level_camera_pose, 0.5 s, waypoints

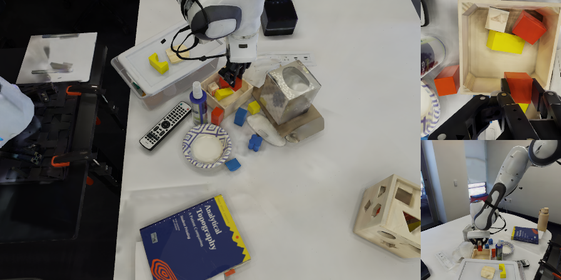R 72 674 542, -1 100 1, 71 0 70, 29. Camera 783, -1 90 44, 100 1 0
R518668386499600501571500570029

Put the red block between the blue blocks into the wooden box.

R520670386500600500571500570000
